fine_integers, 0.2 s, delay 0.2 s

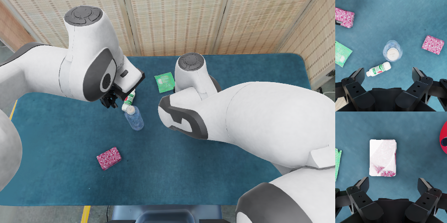R 543 -97 81, 3 -2 -100, -82 -57 -1, 85. L 517 121 251, 0 0 -100, -78 62 0, 85. Camera 213 -37 843, 38 2 -92, -1 -100 -3
54258,-9731,8052,27785,-14534,529,8485,51734,12126,25069,-13605,28313,20,8495

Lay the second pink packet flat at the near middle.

57950,-10715,4869,27901,-14399,42,8500,51723,12131,25091,-13613,28322,44,8494
